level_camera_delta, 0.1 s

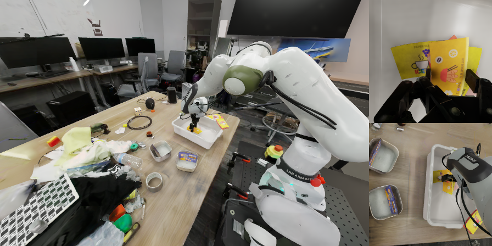R 100 640 796, -1 100 2, 47 -1 88, 58. Camera 657, 2 59 81, 100 -3 0

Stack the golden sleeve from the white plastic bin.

R501498498500499500488
